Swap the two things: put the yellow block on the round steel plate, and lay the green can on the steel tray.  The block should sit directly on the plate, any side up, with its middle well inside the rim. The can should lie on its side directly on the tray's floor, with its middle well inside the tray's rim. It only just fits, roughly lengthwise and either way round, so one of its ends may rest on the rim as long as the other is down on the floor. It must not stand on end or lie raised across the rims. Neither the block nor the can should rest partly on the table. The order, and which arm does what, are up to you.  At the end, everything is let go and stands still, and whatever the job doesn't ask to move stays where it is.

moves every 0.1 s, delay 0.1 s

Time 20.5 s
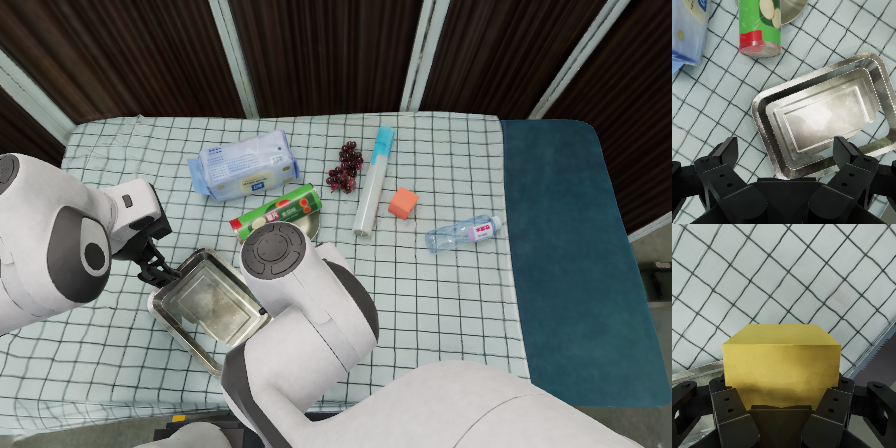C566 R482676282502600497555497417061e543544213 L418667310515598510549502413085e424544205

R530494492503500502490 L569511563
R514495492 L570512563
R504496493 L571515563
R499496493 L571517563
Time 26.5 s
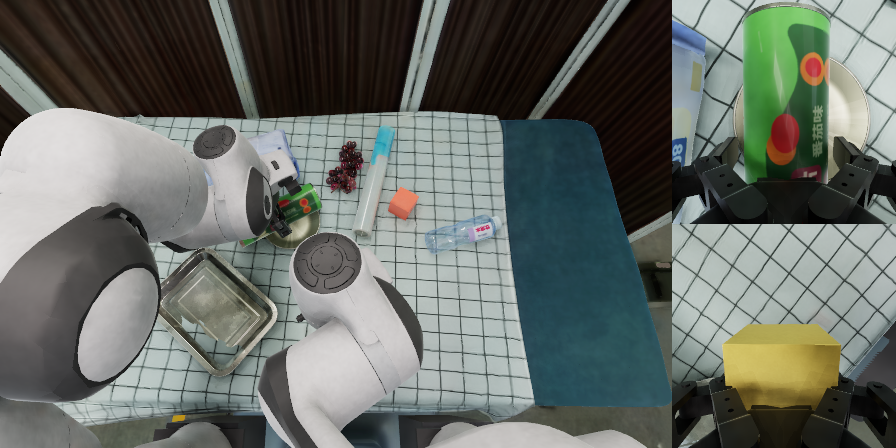C566 R492675280500600500555500417061e549545202 L460702344516598509549500413085e437557264

L499497498
L500496498
L500496498
L500496498
L500496498
L499496498
L499496498
L499496498
L499496498500500500460
L499497497499500500460
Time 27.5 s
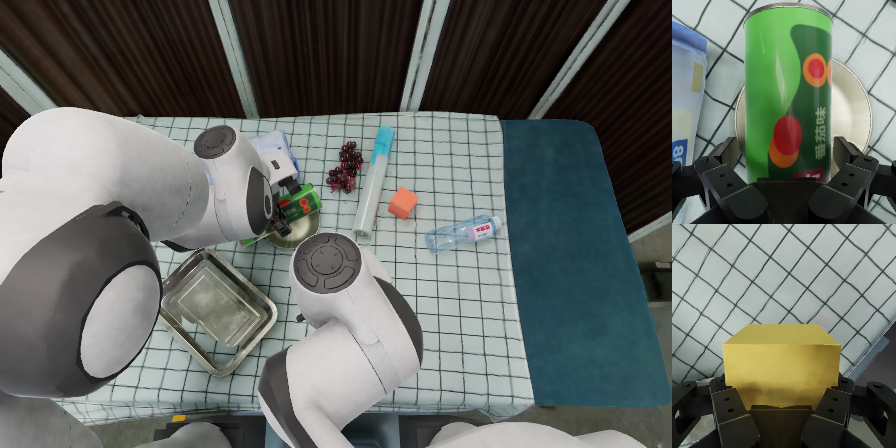C566 R492675280500600500555500417061e549545202 L460702345516598509549500413084e437557265

L499498497499500500460
L499500496499500500460
L499500496499500501460
L499500496499500500460
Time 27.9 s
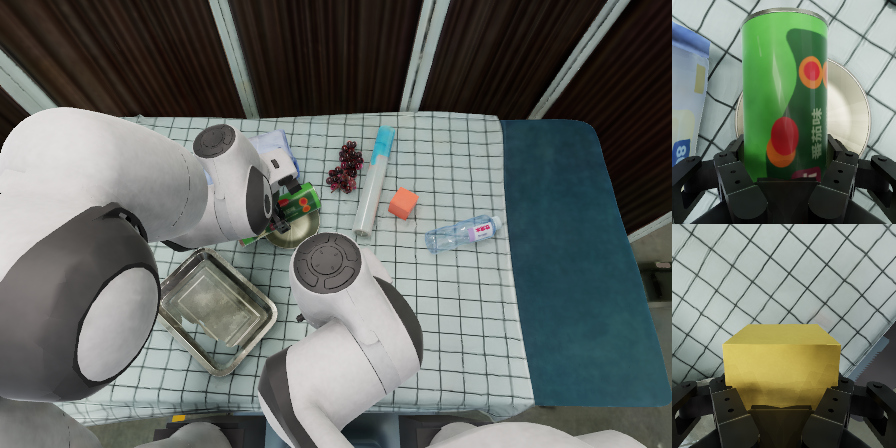C566 R492675280500600500555500417061e549545202 L460702345516598509549500413064e437557264

L499500497499500500460
L499500498
hold
hold
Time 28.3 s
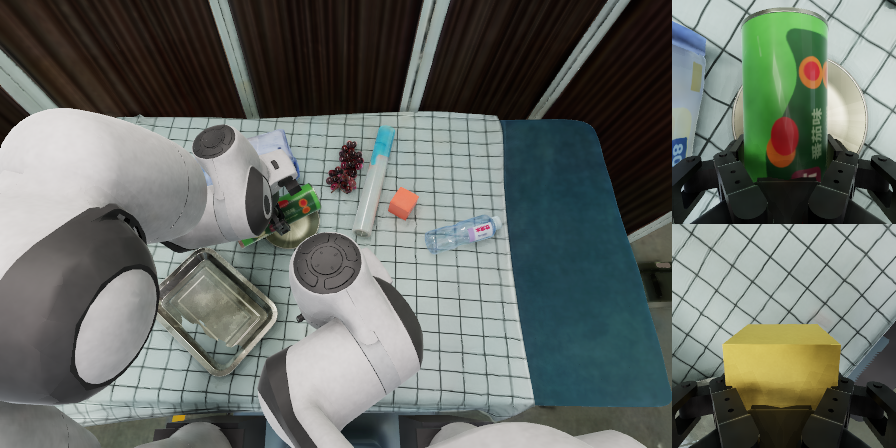C566 R492675280500600500555500417061e549545202 L460702344516598508549500413064e437556264

hold
L499490500
L499479501
L499459500
L499441500
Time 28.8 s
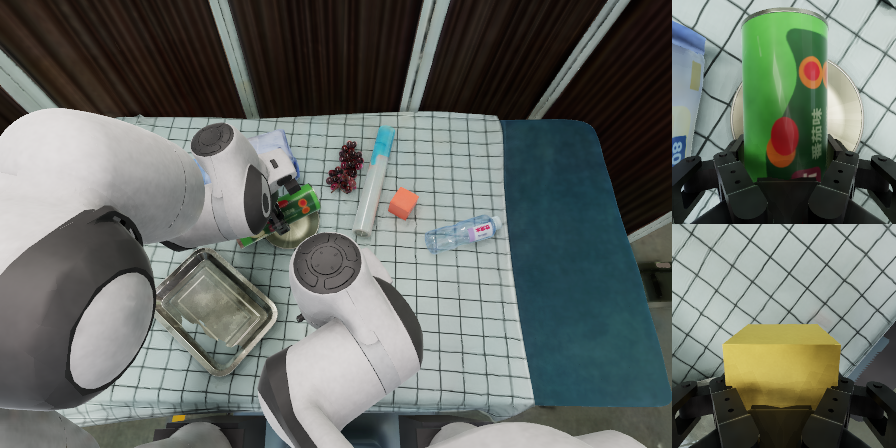C566 R492675280500600500555500417061e549545202 L460700344516598507549498413064e437555262

L489435486502511501490
L480435470502523502490
L467453452502532502490
L457471440502536502490
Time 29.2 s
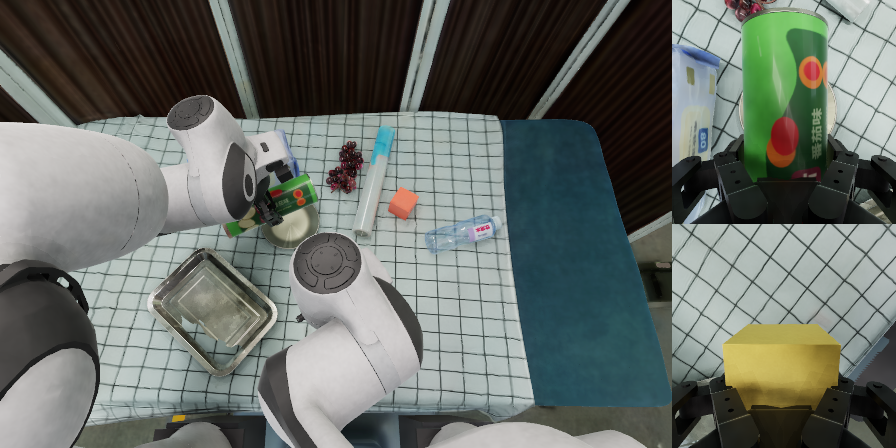C566 R492675280500600500555500417061e549545202 L458683340518598505538497408064e434549249

L451487434502538502490
L450495433502538502490
L451497434503538502490
L453496436503539502490
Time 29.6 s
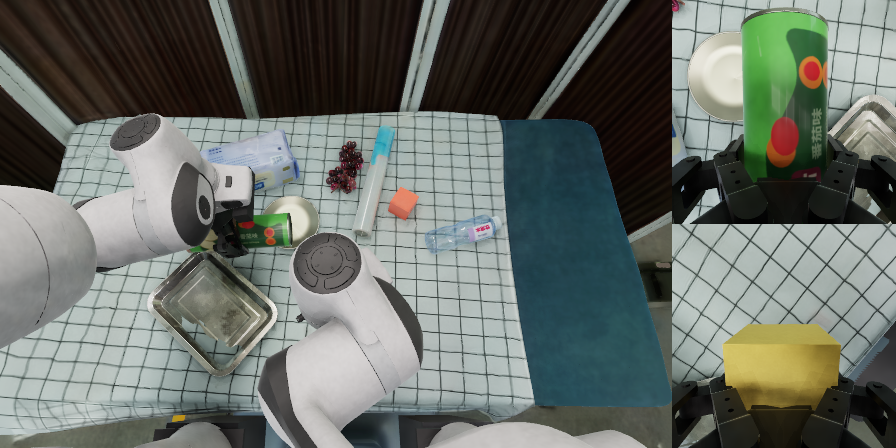C566 R492675280500600500555500417061e549545202 L445679320520598498501497400064e429544231

L454498438503539502490
L455500440504539501490
L462512452504539501490
L469523462504539501490
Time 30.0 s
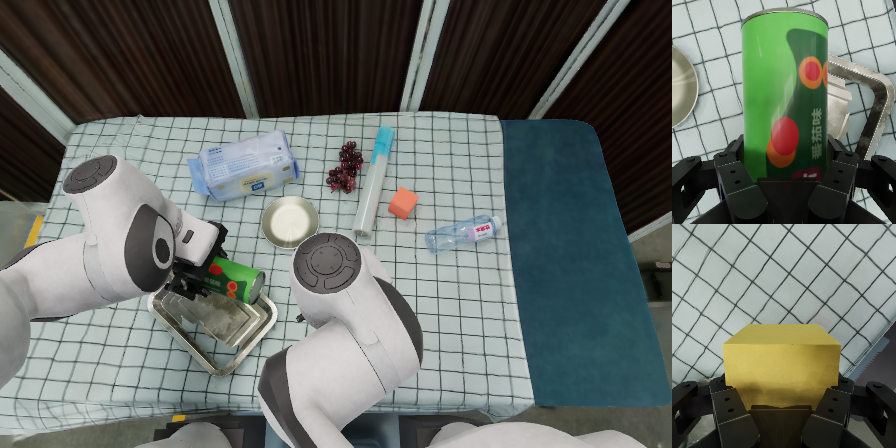C566 R492675280500600500555500417061e549545202 L433681300518598490462498407064e425543218

L480529479503528501490
L487533494503518502490
L492524505503510503490
L494517510502506503490
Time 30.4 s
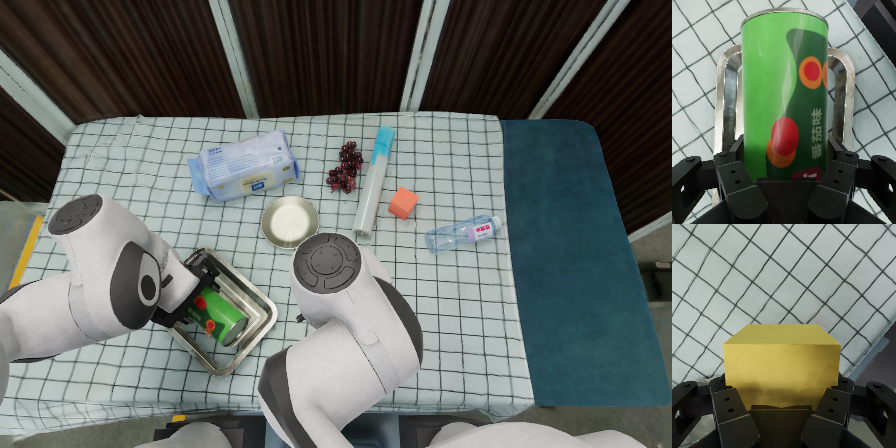C566 R492675280500600500555500417061e549545202 L428688289517598488439501420064e423543214

L496511513501504503490
L496507514501503503490
L496506514501502503490
L495505515501502503490
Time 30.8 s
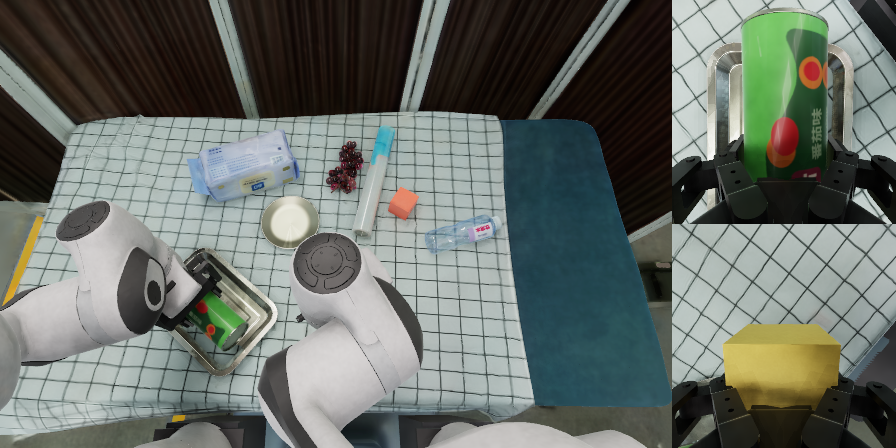C566 R492675280500600500555500417061e549545202 L428690289516598488437501422064e423543217

L495505513
L496505509
L497504505
L498503501
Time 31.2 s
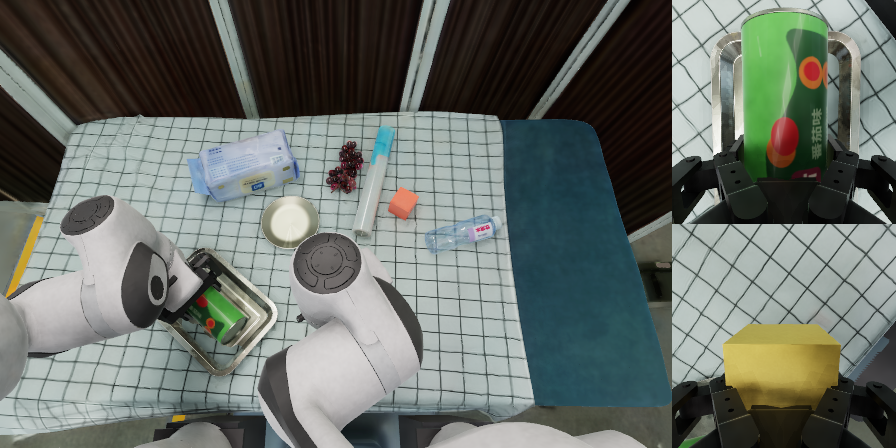C566 R492675280500600500555500417061e549545202 L427691292514598489436500423064e423543220

hold
hold
L501497499
L501497499
